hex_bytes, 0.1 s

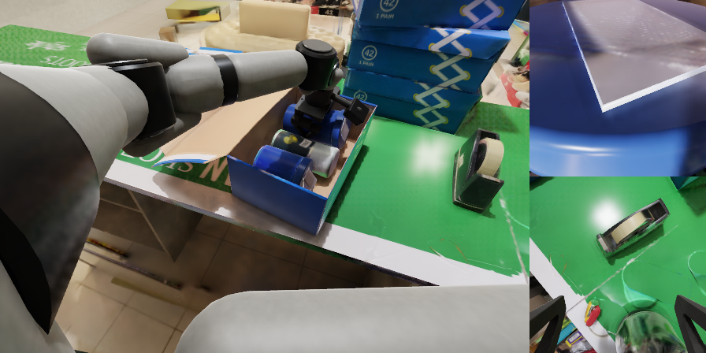R 486 156 284, -21 91 35, 85 -1 53, 88. L 118 390 534, 3 96 27, -49 25 -84, 81. Base. Camera 446, 0 74 67, 100 0 0

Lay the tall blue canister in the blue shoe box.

8008008008008008000007FB7FD7F78008008002AC800800800
